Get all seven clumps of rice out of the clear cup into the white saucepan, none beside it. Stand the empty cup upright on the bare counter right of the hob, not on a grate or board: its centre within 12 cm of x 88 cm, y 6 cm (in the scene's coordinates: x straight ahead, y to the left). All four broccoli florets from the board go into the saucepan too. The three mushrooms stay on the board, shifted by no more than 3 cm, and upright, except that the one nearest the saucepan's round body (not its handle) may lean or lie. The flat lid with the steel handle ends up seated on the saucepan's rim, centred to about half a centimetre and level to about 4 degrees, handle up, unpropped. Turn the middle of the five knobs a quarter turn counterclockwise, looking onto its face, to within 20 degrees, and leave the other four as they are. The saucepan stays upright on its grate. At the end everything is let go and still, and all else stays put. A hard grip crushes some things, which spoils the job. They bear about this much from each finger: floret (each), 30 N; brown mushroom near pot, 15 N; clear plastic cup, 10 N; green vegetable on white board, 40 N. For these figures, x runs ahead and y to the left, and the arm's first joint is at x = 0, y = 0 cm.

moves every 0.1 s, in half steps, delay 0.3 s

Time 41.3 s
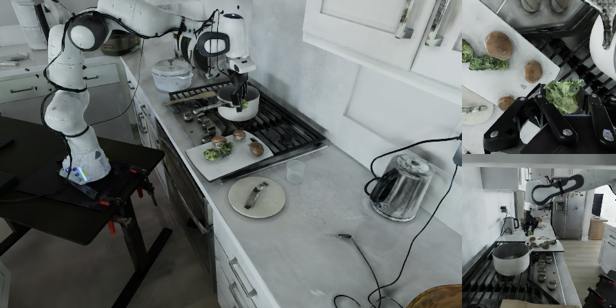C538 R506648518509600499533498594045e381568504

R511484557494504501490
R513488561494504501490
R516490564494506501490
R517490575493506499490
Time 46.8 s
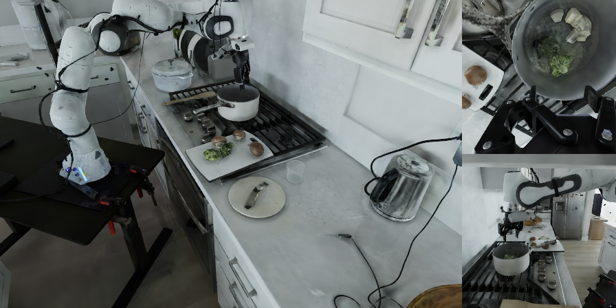C538 R511644553517598493532501595073e387574515

R457504454507474508500
R459504455508474506500
R460506453508472506500
R457508441508468506500
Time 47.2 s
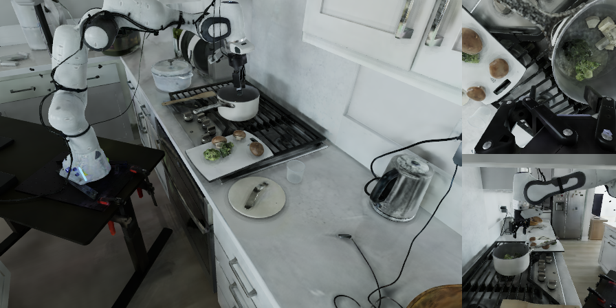C538 R506644538513599493519505598073e382569510

R468504457508476506500
R469506452509476505500
R468508450509472505500
R466510440509470505500
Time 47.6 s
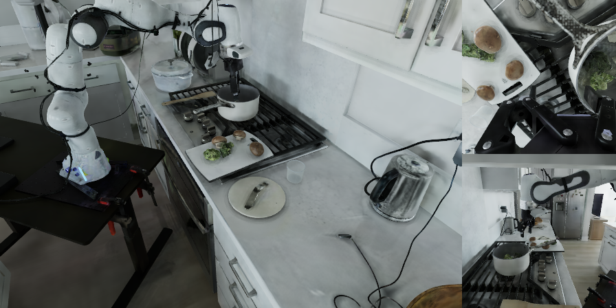C538 R501645528510599494508506600073e377566506

R475508455508476503500
R474508452508476503500
R471510449508474503500
R469514440509472505500
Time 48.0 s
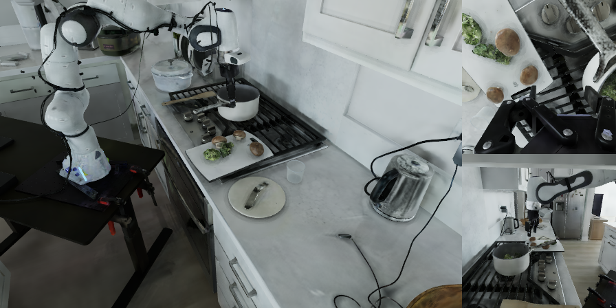C538 R497647518508600495496505600073e373564503

R477510454509478502500
R479510453509476502500
R477512449509474502500
R474516439508472503500
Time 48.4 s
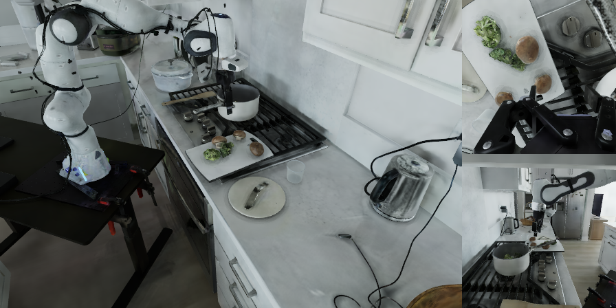C538 R491649505506600496484505599073e370562501

R482512455509478502500
R483512454509478502500
R483512451507476501500
R479516440507472501500
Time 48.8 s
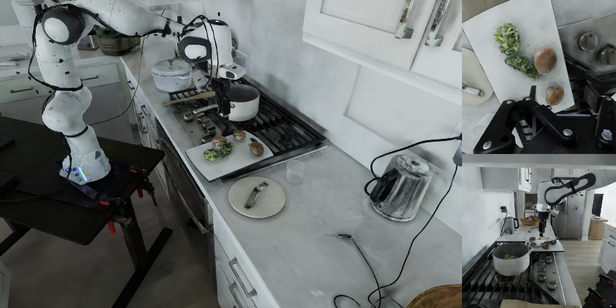C538 R488652496504600496475505597073e367561499

R485510455508478499500
R485510455508478499500
R487510459508478499500
R487510459507478501500
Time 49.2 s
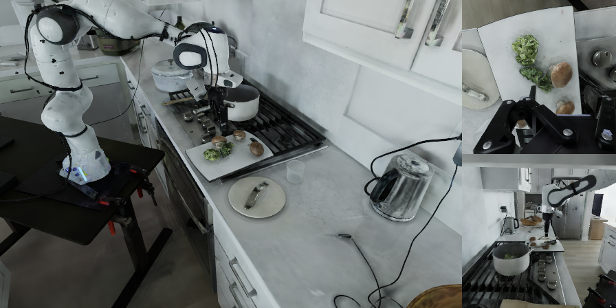C538 R483655485501600496464504593073e366561497

R491508463508480499500
R497504472508484499500
R500502480508486499500
R503500487507488498500
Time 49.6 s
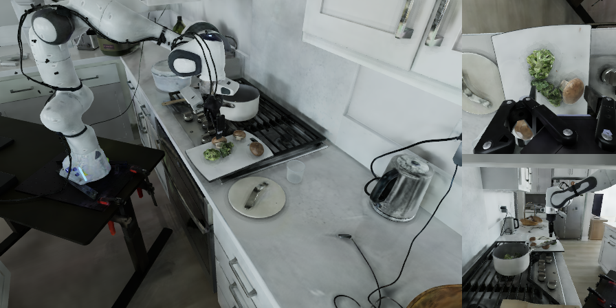C538 R479657477500600497456503590073e365560495

R506498492507490498500
R508498493508490496500
R508498493508490496500
R506498492508490496500
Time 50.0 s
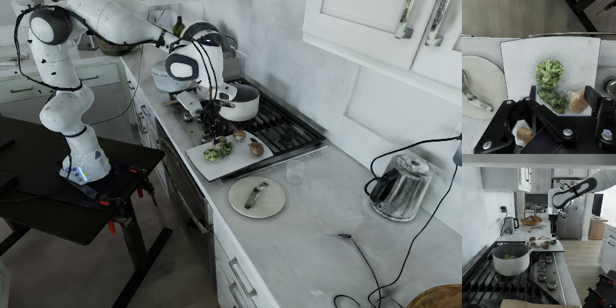C538 R477659472499600497452502587073e364560494

R506498492507492498500
R510496497507494498500
R510494503508494496500
R512494507508494496500
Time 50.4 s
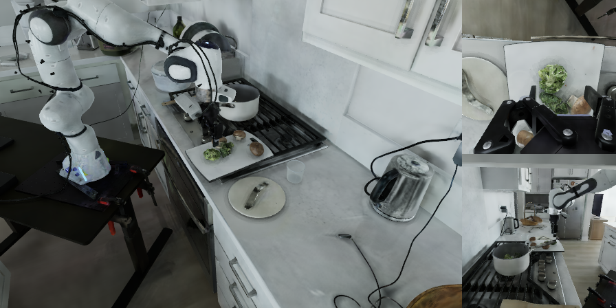C538 R476660469498600497449502586073e364560494

R514494508508496496500
R515492510507496495500
R515492510507496495500
R512492507505498497500
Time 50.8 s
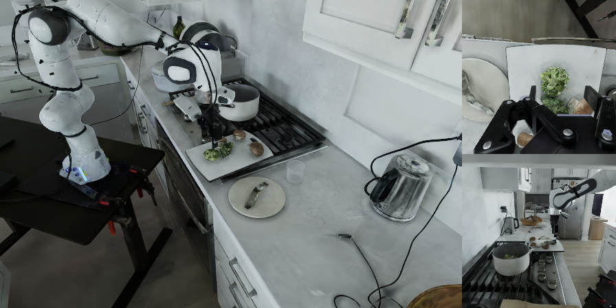C538 R475660468498600497448501585073e364560494

R509494505
R507496501
R507498501
R507498498
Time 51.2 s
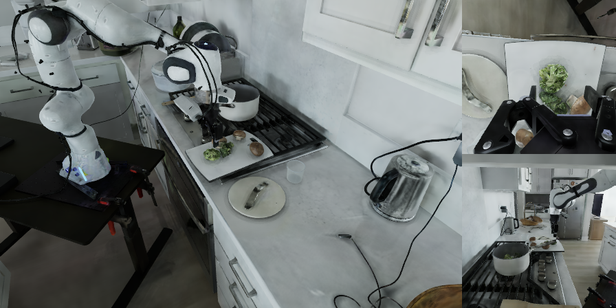C538 R476660469500600500447500585073e364560494

R506498499
R506500499
hold
R503504500
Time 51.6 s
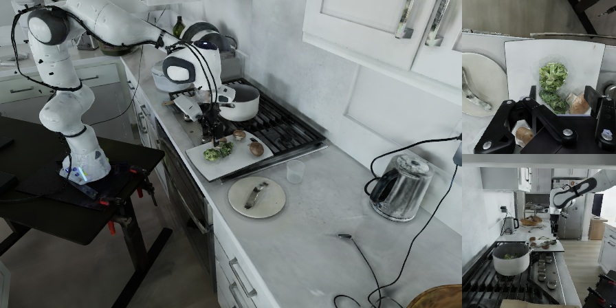C538 R477659469500600500447500585073e364560494

R500504500
R500504500
hold
hold
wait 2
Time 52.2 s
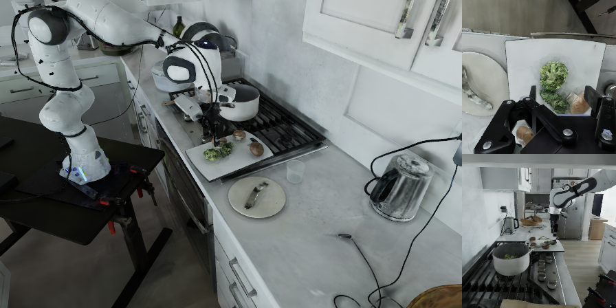C538 R477659469501600500447500585073e364560494

hold
R497522500
R493546499
R493566499
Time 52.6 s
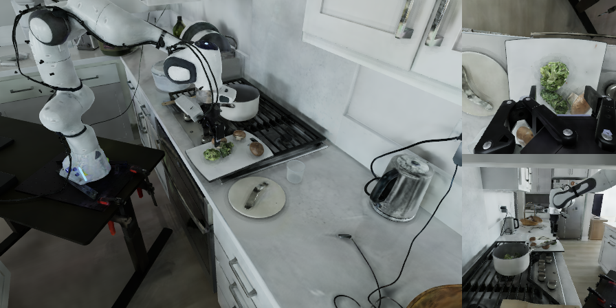C538 R477660469500600500447500585073e365561494

R496574499
R496570499
R496548499
R496536499
R496528499
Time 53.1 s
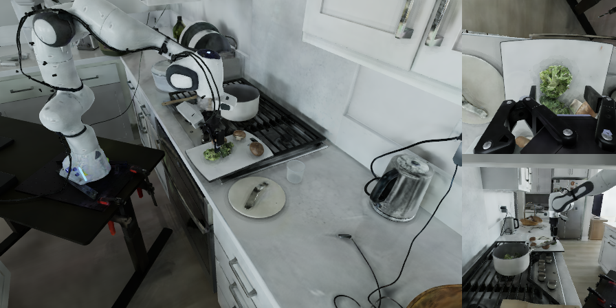C538 R477667469498600500447499585073e368562493

R494528501
R494528501
R496526502
R496524502
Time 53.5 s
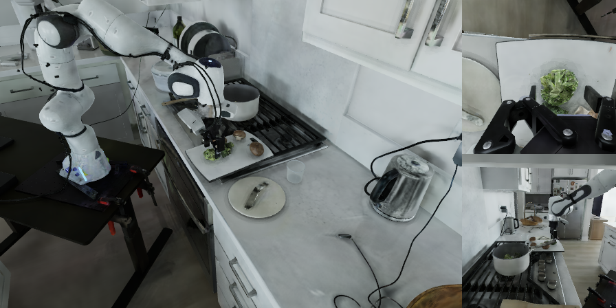C538 R477673469498600500447499585073e370563493

R496524502
R496524502
R496520502
R493514502
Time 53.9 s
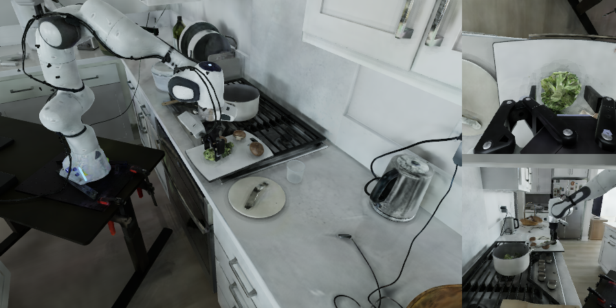C538 R477676469498600500447499585073e371563493

R493510502
R493506502
R496506502
R496506502
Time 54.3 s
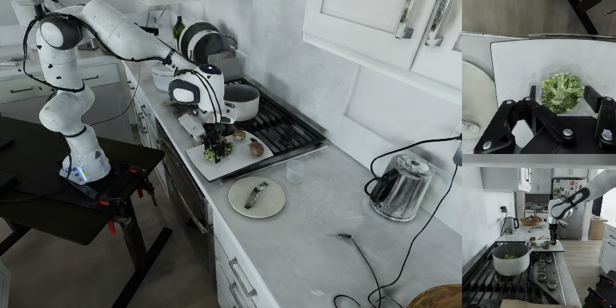C538 R477678469498600500447499585073e372563493

R493504502
R493500502
R493496502
R493492502
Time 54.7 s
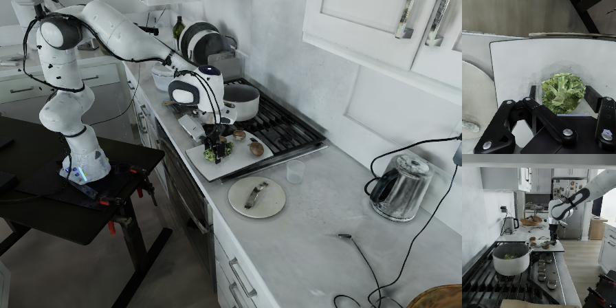C538 R478679469499600500447500585073e372563493

R496492502
R496494502
hold
hold
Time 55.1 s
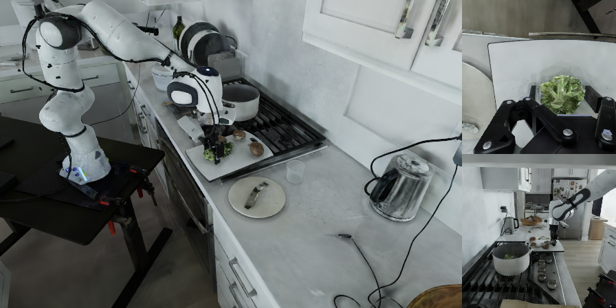C538 R477679469500600500447500585073e371563493

hold
hold
hold
hold
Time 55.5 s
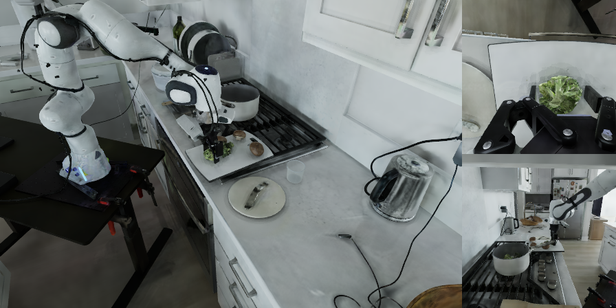C538 R476678469500600500447500585073e370563493

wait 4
R503502500500500500460
R503502500500500500460
R503502500500500500460
R503502500500500500460
R503502500500500500460
R503502500500500500460
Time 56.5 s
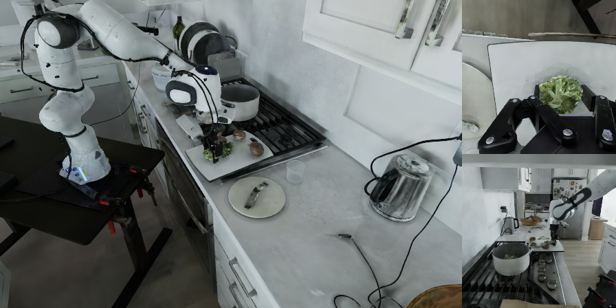C538 R476678469500600500447500585058e370563493

R503502500500500500460
R503502500500500500460
hold
hold
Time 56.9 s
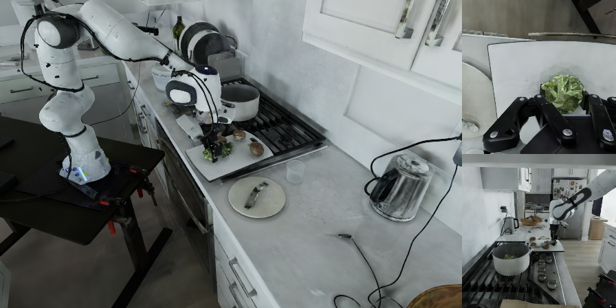C538 R476678469500600500447500585047e370563493

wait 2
R503476500
R503452500
R503416505
R499386512
R504378544
R512384575503500500490
R515410594
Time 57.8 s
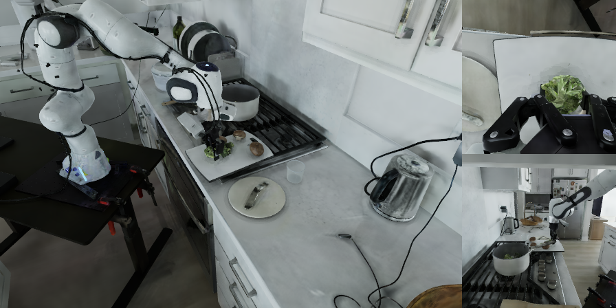C538 R478674469501600500446501584047e370562493

R518434600503504500490
R516452596
R515458591502506501490
R516460586502506501490
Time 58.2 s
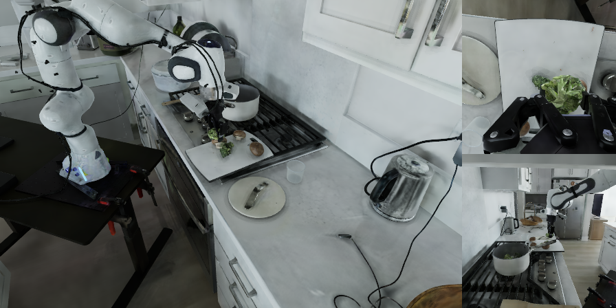C538 R482659479504600501445501583047e366561495

R519458586502506501490
R511468557500506503490
R514472560500506503490
R518474565500506503490
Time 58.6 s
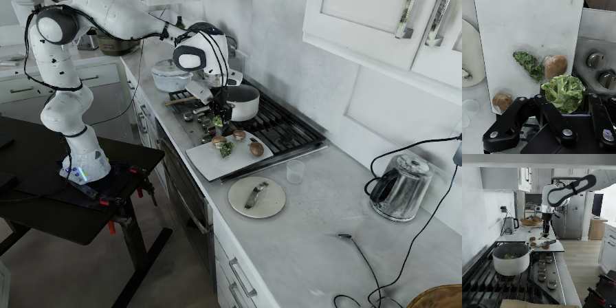C538 R486654494506600503445501583047e366561497

R523474577502506504490
R516478561502506504490
R519478563500504503490
R521480567
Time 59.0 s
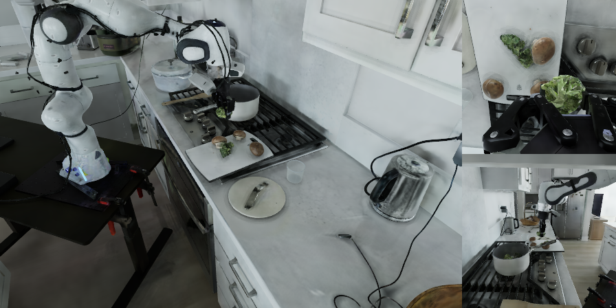C538 R489651504508600504445501584047e367561499

R525478578500506503490
R528478588500506503490
R529480589
R529482589500506503490
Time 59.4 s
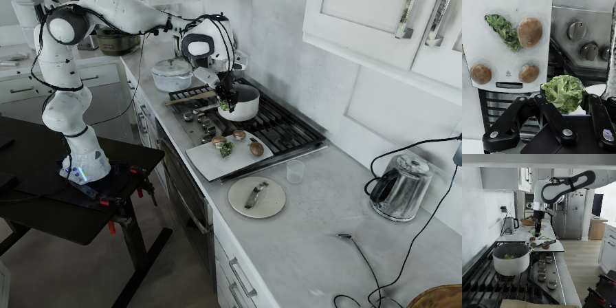C538 R493649514509599505445501584047e369562501

R521486560
R523488559498504503490
R524488560496504502490
R529488573497506500490
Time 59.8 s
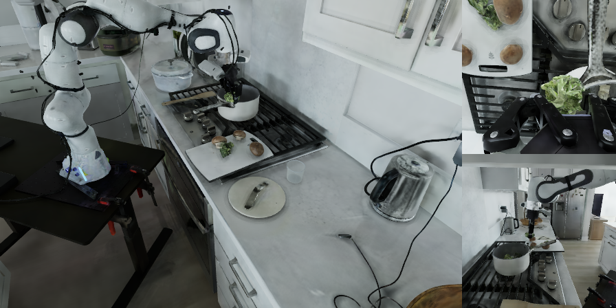C538 R497647529510599507445499584047e374564503

R521490555496506502490
R523490559496504502490
R526490561494504501490
R530490572494504501490
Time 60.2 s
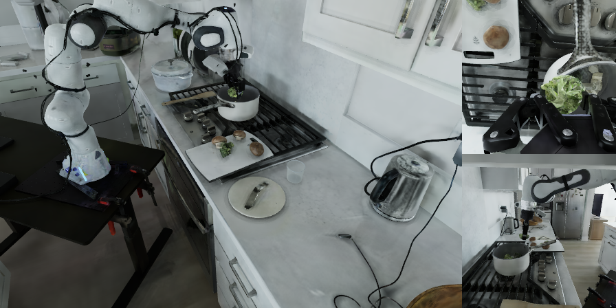C538 R501646539511599509446498584046e378566505

R523492551492504501490
R526496554492504501490
R529498556492506501490
R533498564492506501490
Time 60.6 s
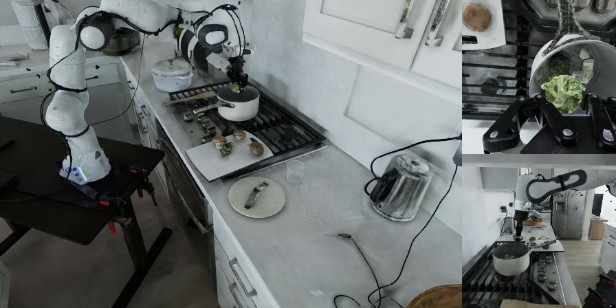C538 R505646552512599512445497584046e382569508

R535518566490506500490
R537538562490504500490
R534546547490504500490
R535562530491504498490
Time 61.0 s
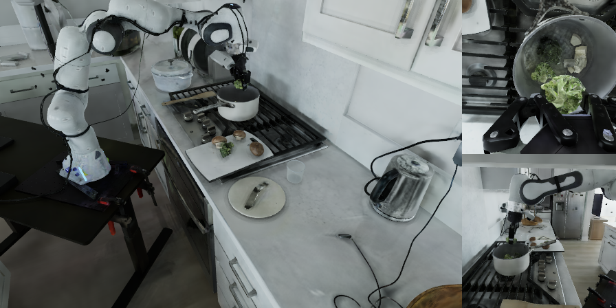C538 R508647561513598512446496584046e387573511

R535570517491506498490
R532566508492506497490
R528560504491504495490
R522550502491504495490
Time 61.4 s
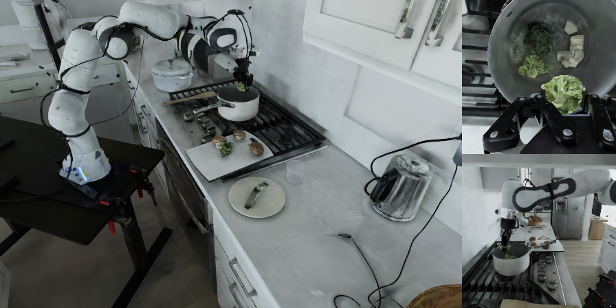C538 R511655569511599512446496584046e393578515

R517538501491504495490
R514530501491504495490
R511520499491504495490
R510516497491504495490
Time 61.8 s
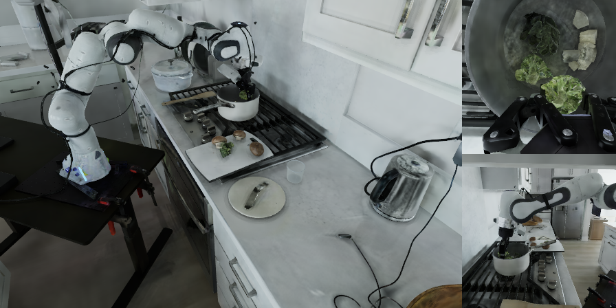C538 R514666570511599512446496584046e397583516

R508512493491502495490
R506512492491502495490
R506514492491502495490
R503514492491502495490
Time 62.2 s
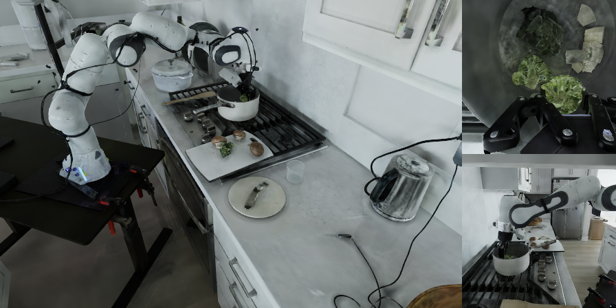C538 R515671571511599512447495584046e399585517

R502514491490502497490
R500508490490502497519
R500504490490502497519
R500500490491502495519
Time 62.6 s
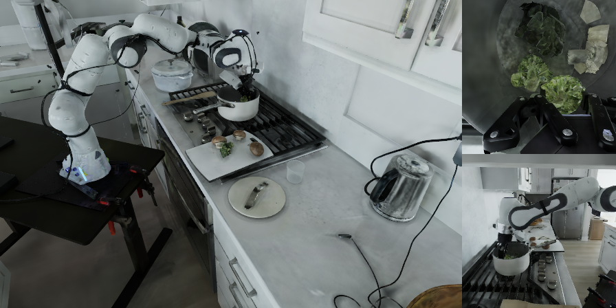C538 R515673571511599513447495585046e399586517

R500498490491502495513
R500498490491502495500
R499498489490502497500
R496498492490502497500
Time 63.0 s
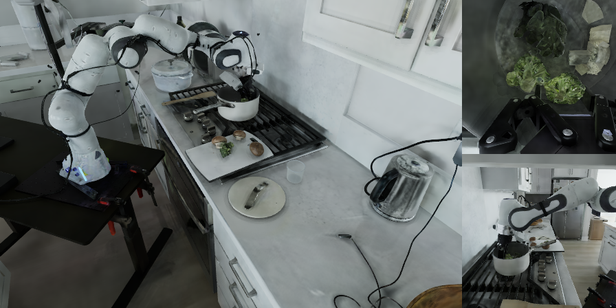C538 R516674572511599513447495585063e400586517

R498498493494502498500
R497498495
R498498493
R498496493
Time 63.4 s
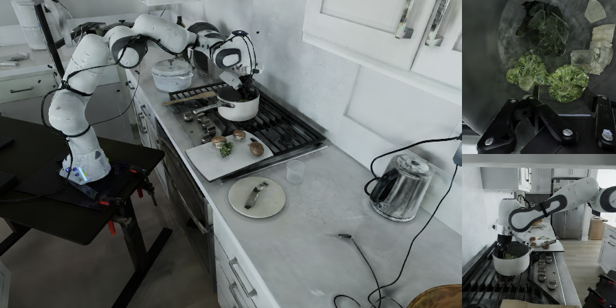C538 R516674571513599509447499585065e400586518

R497496495
R495496496
R496496499
R496498502
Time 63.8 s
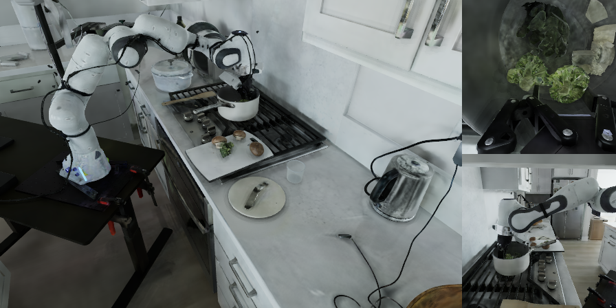C538 R516674570513599508448500585065e399586518

hold
hold
R496474499
R492446497
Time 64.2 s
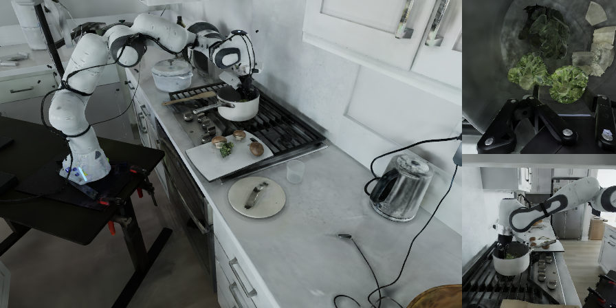C538 R516674570513599508448500585065e399585518

R488408493500500500491
R479380488499500502491
R472364481499498504493
R470360474498496506500
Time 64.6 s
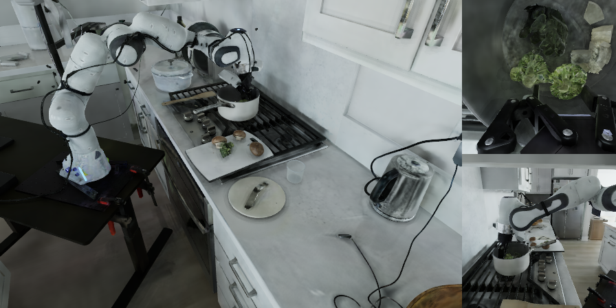C538 R516670570515599509447500585065e398584518

R472394452499488507500
R474428433499480507500
R475460425498476509500
R472486417500472510500
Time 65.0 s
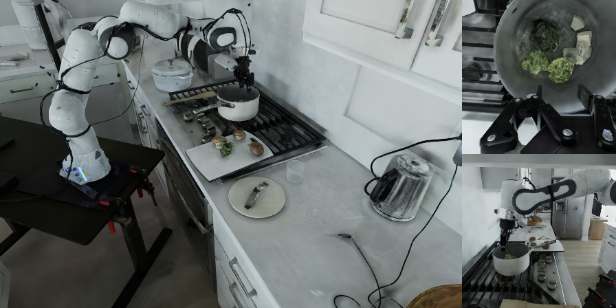C538 R512651567516599507447502585056e392577516

R466500417501468511500
R460504418501466511500
R465504447504474511500
R464502449504474508500
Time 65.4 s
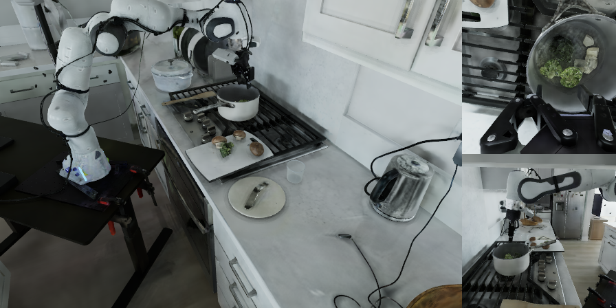C538 R510644552514599504438505579056e387573511

R464502446504472508500
R462504432504468508500
R470502451507476508500
R470504448507476508500
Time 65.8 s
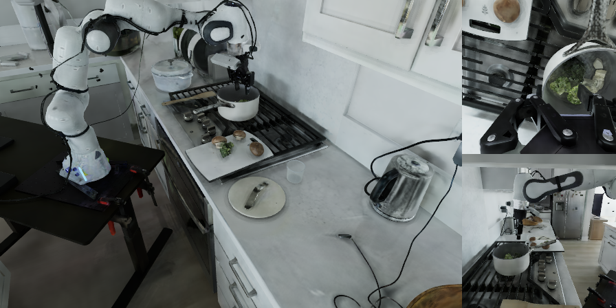C538 R508645542511599503431506572056e385571507

R471506444505472507500
R468510434504470508500
R474506452505476507500
R474508449506476505500
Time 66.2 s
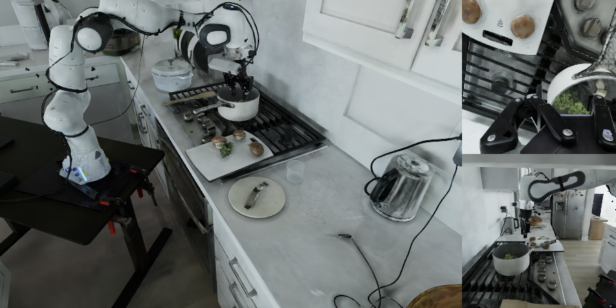C538 R504646531509600503423505564056e382568504

R474508446506474505500
R472512435506470505500
R479508453505478504500
R481510450506476502500
